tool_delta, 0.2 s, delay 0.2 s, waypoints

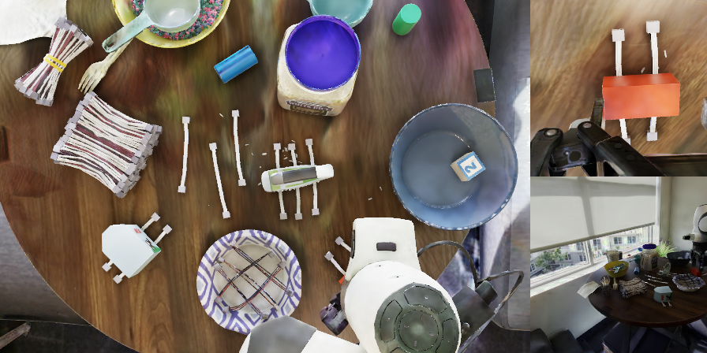R 109 806 -105, 1 100 -2, -72 -1 -69, 76. Camera 852, -3 100 5, 100 3 0

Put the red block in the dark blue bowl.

R501492503501498500500
